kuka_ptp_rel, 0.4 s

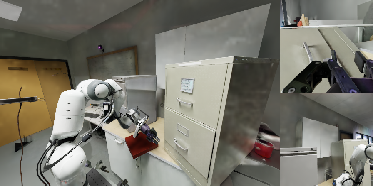R joints -3 17 -4 -129 -73 110 54, 468 -270 192, -15 -89 -43, 8 43 -90, 40. Camera -89 -497 730, 81 54 -23, 54 -84 -5

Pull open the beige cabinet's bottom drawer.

PTP_REL {A1 4.67, A2 6.08, A3 -8.25, A4 1.19, A5 -11.11, A6 -5.75, A7 5.04}
GRIP(39.5)
